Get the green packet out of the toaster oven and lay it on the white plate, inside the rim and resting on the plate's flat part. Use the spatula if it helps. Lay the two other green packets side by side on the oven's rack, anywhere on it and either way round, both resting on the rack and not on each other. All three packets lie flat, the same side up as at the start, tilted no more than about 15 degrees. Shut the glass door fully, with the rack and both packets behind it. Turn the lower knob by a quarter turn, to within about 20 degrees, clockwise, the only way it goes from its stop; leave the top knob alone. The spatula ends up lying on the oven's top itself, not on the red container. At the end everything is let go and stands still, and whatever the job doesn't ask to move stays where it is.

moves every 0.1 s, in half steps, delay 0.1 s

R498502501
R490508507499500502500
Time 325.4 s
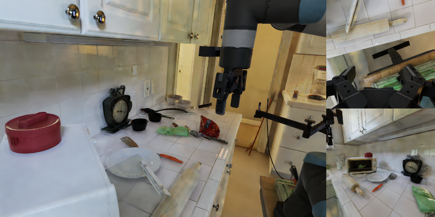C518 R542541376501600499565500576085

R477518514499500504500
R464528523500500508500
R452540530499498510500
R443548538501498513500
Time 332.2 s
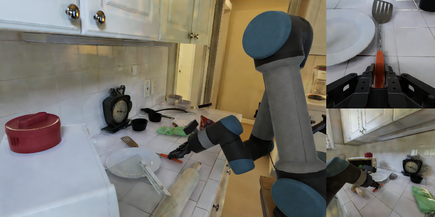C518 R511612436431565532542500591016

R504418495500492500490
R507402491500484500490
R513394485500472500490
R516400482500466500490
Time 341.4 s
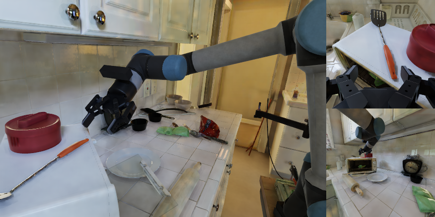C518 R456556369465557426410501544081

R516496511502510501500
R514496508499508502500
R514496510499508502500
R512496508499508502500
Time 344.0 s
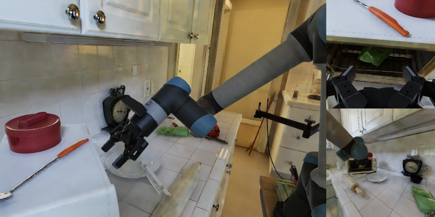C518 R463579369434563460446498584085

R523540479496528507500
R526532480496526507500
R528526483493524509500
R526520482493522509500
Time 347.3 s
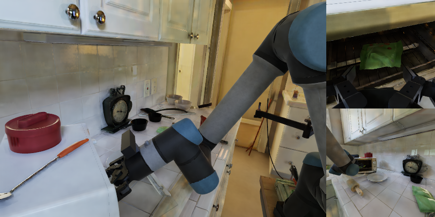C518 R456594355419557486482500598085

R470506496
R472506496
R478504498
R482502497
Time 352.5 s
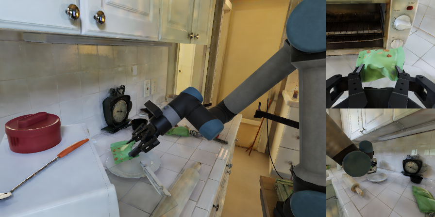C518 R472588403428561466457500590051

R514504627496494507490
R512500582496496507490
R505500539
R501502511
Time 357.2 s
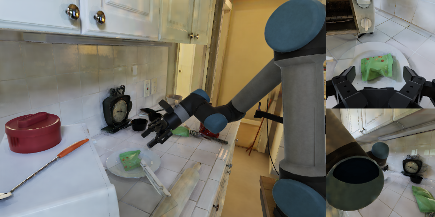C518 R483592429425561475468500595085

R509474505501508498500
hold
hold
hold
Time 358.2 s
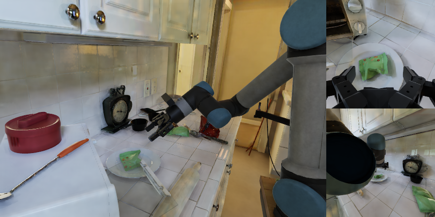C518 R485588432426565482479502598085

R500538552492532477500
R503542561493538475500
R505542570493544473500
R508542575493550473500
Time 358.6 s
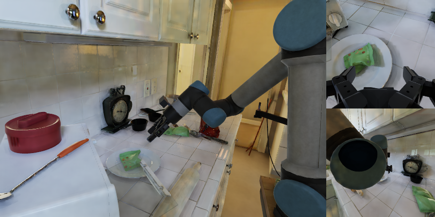C518 R485595441433574494500509600085

R510540582495556474500
R513538587496560476500
R516534590500564477500
R519528593503568482500
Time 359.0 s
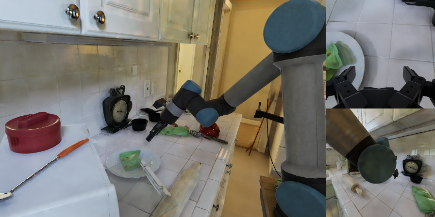C518 R488602456448584512536509593085

R522522591506570485500
R524514592510570488500
R523508588511570491500
R524500584514570496500
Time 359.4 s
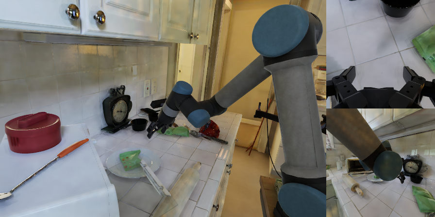C518 R493606472467588535573500568085

R526498578516568501500
R525492572520564502500
R523486565520560504500
R519482557521554506500
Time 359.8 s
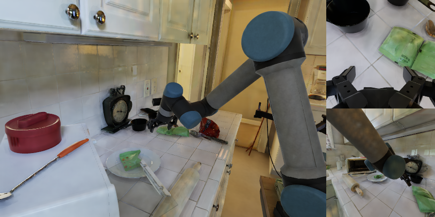C518 R498605486487583554595495532085

R519482551521548508500
R515484542521542508500
R513484533519536507500
R509486526515528506500
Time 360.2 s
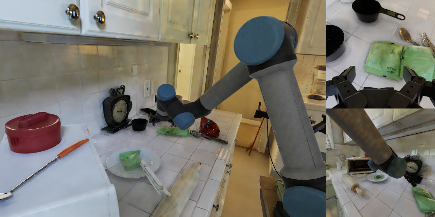C518 R502602495501575566600497502085

R505488518511520505500
R501492511507512504500
R499498504504506501500
hold
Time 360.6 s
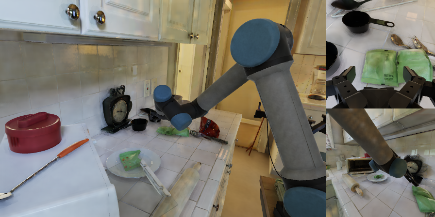C518 R503600498508571570599500489085

R496502501
R496502501
R496502501
hold
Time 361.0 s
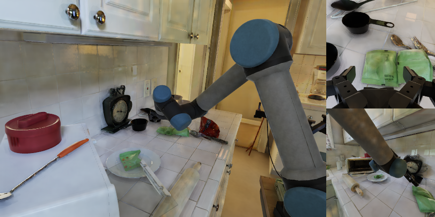C518 R503600498508571570599500489085

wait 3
R503512505
R504524509
R505526512
R505526512
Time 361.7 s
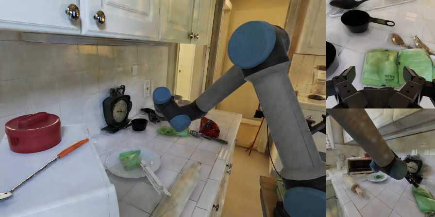C518 R503602499508571570599500489085

R505526512500502500500
R504530514
R503522511
R505520512
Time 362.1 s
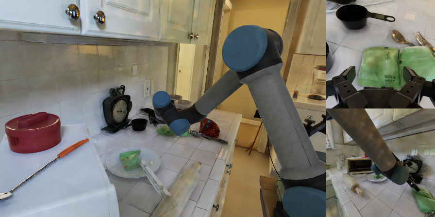C518 R504608501509571570599499488085

R503520511501502502500
R503520511
R502516509
R502512507
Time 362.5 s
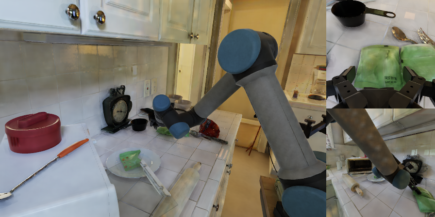C518 R504611502509571570599499487085

R500512506
R500506506
R501502504
R501498504501500502460
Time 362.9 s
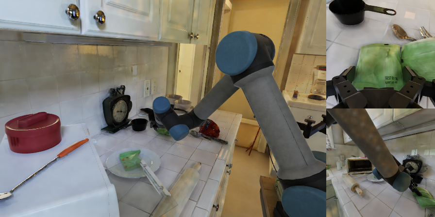C518 R504613503509571570599499487085

R499498502501500502460
R501498502502500501460
R501498502500500500460
R502496499500500500460
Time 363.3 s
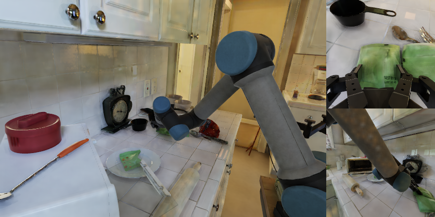C518 R504613503509571570599500487058

R502500499500500500460
R501496498500500500460
hold
hold
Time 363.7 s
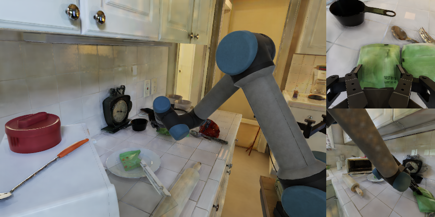C518 R504613503509571570599500487058

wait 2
R500476500
R500454500
R497424489500492500490
R493408479500484500490
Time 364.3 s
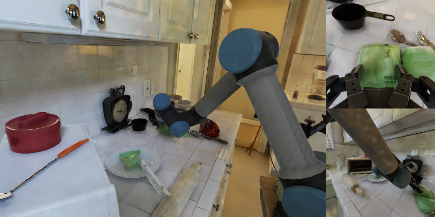C518 R504608503509571570599500488058

R488402463500474500490
R486410454500468500490
R484414448500464500490
R484414448500462500490
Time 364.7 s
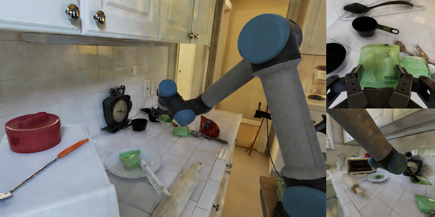C518 R502592496498571570600500504058

R485420452500466500490
R486430454500470500490
R493460473500482500490
R498484487500492500490
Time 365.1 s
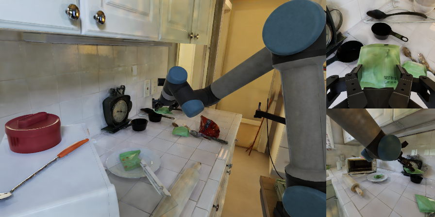C518 R500578488484571569597500524058

hold
hold
hold
R495504490500496500490
R475510464496482499490
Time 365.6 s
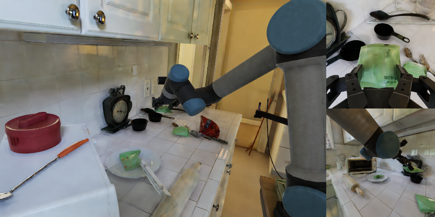C518 R499577487482571568597500526058

R447522423492462498490
R423530376491442495490
R409536332491424495490
R404534296490410497490
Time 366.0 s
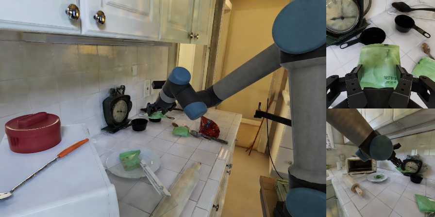C518 R490582472468575558587499549058

R409530264492400500490
R424522241495394505490
R443514226497392510490
R469504223500392515490
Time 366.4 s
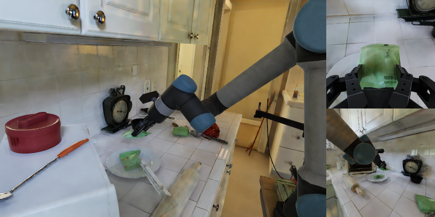C518 R475588429441577525542503591058

R493494227501398519490
R514486248502406523490
R528480277501418525490
R536480317502432523490
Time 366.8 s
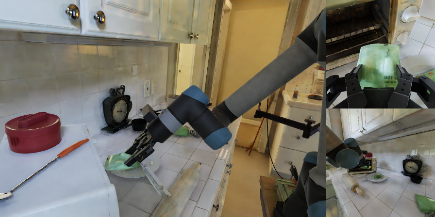C518 R473588382430569483480504598058

R535480362501448519490
R524486417501468513490
R510490463500486508490
R503496490
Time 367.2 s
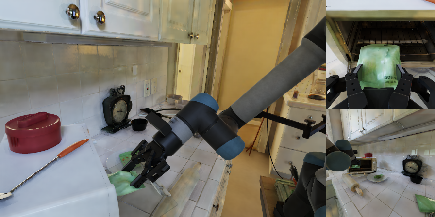C518 R479585359432562462452501588058

hold
hold
hold
R489504495
R480508488
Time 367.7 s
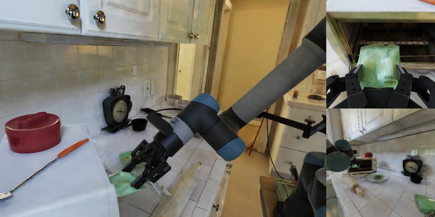C518 R479585358431561461451500587058

R471512484
R480506490
R477506491
R477506491
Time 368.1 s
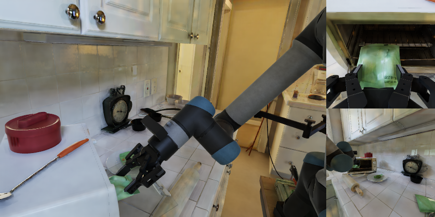C518 R475587356431561461451500587058

R468510487
R468510487
R469508485
R469508485
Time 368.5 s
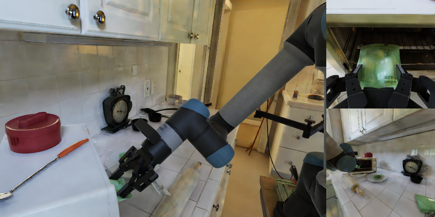C518 R471588353431561461451500587058

R472508488
R472508488
R470504487
R466504486
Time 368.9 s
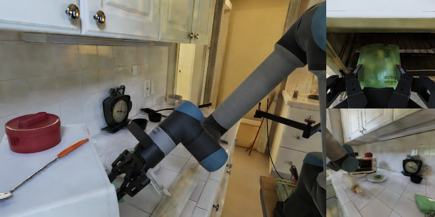C518 R466590351431561461451500587058

R466504486
R469506485
R469504485
R470504487
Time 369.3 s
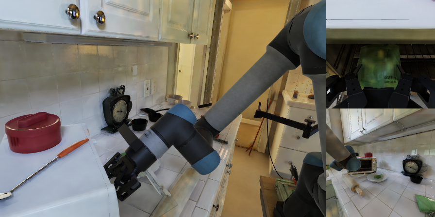C518 R461591348431561461451500587058

R470506487
R470508487
R471510485
R478510490
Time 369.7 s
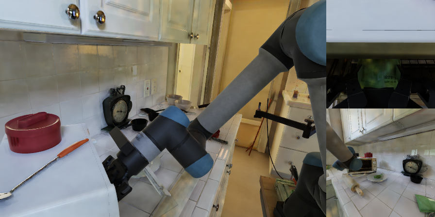C518 R456592345431561461451500587058

R483512493
R488512499
R490512499
R494508500
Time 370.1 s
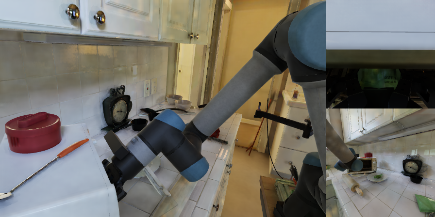C518 R454594344431561461451500587058

R496506499
R496504499501498498527
R496504501501498498527
R498504501501500498527
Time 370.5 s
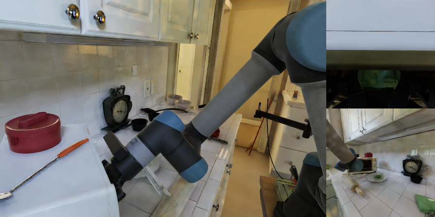C518 R454594344431561461451500587061

R499504502500502500521
R499502502500500500509
hold
hold
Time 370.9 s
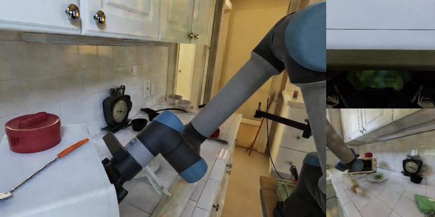C518 R453595344431561461451500587085

hold
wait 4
R518488509
R536476521
R541472522
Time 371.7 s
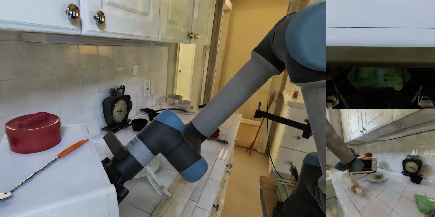C518 R454594344432562461450500587085

R534480518
R529486515
R529486516
R529486515
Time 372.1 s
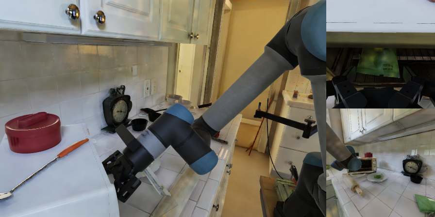C518 R461590348431561461451500587085

R529486515
R530488513
R547466524
R567446536
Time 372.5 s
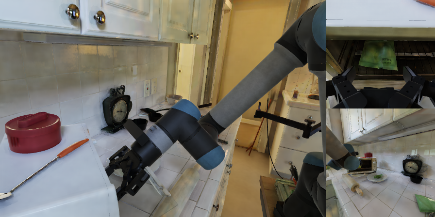C518 R466588351431561461451500587085

R563426535
R543424523
R521450508
R510476503
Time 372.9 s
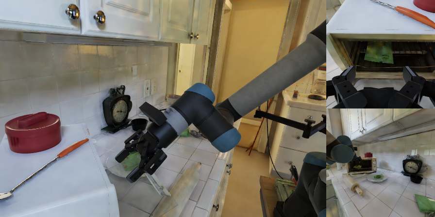C518 R475576356432562461451500587085

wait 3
R499502510501504498500
R492514541500516494500
R485528589499534487500
R479542640499552481500
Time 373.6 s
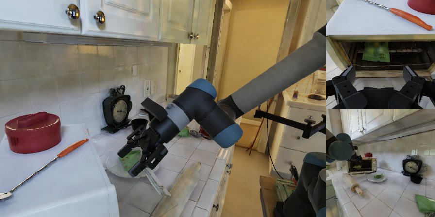C518 R475576361431563465456501590085

R481550684500568479500
R491558722498582477500
R512560751498594479500
R535560770497604480500
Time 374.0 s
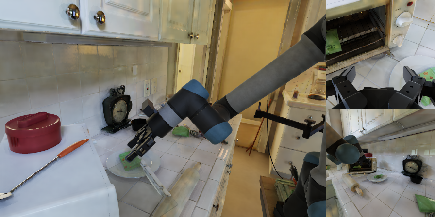C518 R473586394432573495498506600085

R562554778501610484500
R589548777501614488500
R615538768506614493500
R634532746509610498500
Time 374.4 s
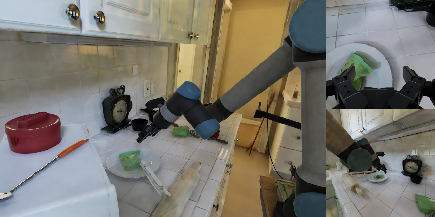C518 R485596443451579536562503578085

R643522720512604501500
R646514687514594502500
R639506654516582502500
R622502620515568504500
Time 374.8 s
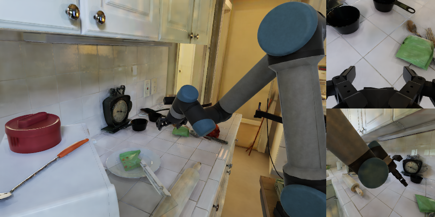C518 R511600481484576563597499526085

R594500587513550504500
R558498552508532502500
R524498524504514501500
R504498507
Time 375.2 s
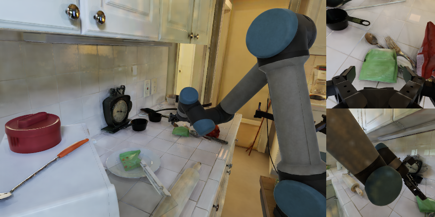C518 R526600495503571570600499496085

hold
hold
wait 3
R499508510500506500500
R499516518502514501500
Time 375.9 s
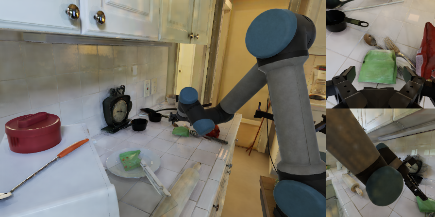C518 R527600496503571570600500495085

R500524523500518500500
R499528516500512500500
R499532512498506499500
R500534508
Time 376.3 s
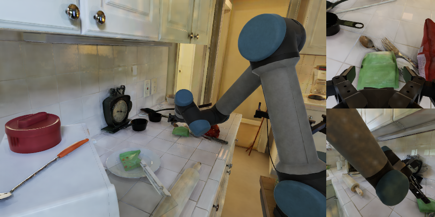C518 R527604500509571570599501487085

R500526508500504500500
R502524509
R502526509
R500524506
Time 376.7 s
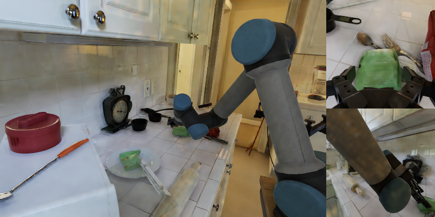C518 R527609501510571570599500485085

R499518504
R499512504
R501512504
R499508504
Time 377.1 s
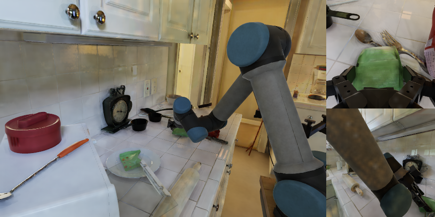C518 R527612502511571570599500485085

R499504502
R498500499500498500460
R498500499500498500460
R499500498500498500460
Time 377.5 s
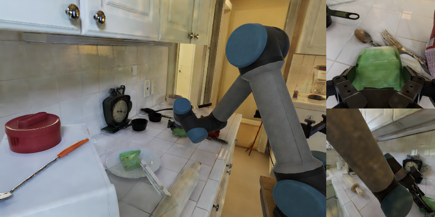C518 R527613503510570570599500485076

R501502498500500500460
R501502498500500500460
R501502498500500500460
R501500498500500500460
